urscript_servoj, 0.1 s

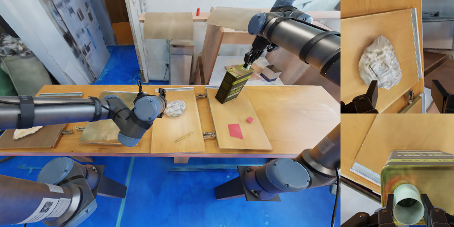R joints -81 -105 -79 -85 92 158, 618 -478 287, 0 4 -100, -50 87 4, 35. L joints -137 -90 -128 -14 116 -121, 351 43 234, 70 -11 -70, 69 -10 71, 66. Camera -113 2 761, 59 1 -81, 1 -100 0
servoj([-1.4177, -1.8403, -1.3874, -1.4805, 1.6075, 2.7564]) # right
rq_move(154) # right
servoj([-2.3974, -1.5686, -2.2333, -0.2459, 2.0306, -2.1112]) # left
rq_move(64) # left

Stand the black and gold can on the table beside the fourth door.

servoj([-1.4178, -1.8396, -1.3807, -1.4878, 1.6076, 2.7563]) # right
rq_move(255) # right
servoj([-2.3966, -1.5658, -2.2346, -0.2459, 2.0289, -2.1102]) # left
rq_move(65) # left
